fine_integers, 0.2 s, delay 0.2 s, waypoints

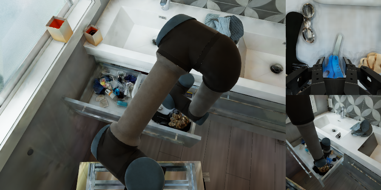R 478 -17 -234, 0 14 -99, 100 6 1, 37. Camera -12 -7 814, 41 15 -90, 31 -95 -2
47818,-1656,-23413,-20850,-22096,-1569,3715

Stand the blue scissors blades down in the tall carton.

47863,-1614,-23516,-20924,-22106,-1435,7
